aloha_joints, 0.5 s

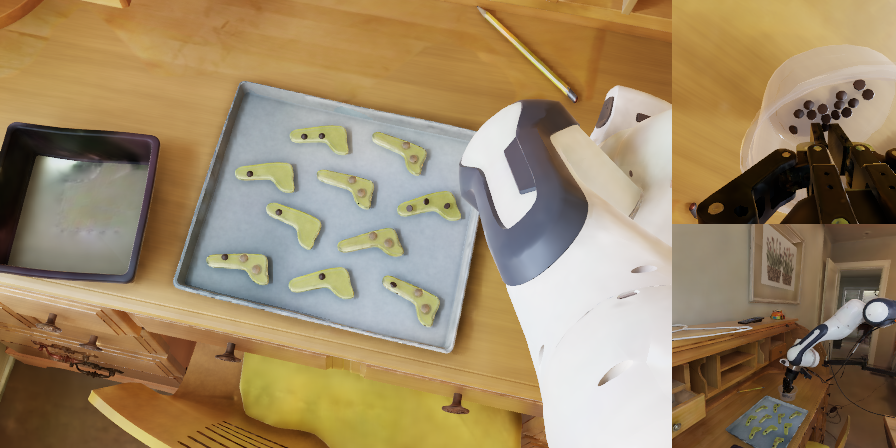R joints -25 44 6 -98 21 151 -72, 674 -211 17, 24 16 -96, -55 83 0, 6. Camera 323 -14 843, 36 3 -93, 8 -100 0
[-0.438, 0.776, 0.105, -1.708, 0.368, 2.630, -1.248, 0.07]

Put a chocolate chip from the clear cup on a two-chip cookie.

[-0.378, 0.643, 0.078, -1.731, 0.335, 2.536, -1.144, 0.00]
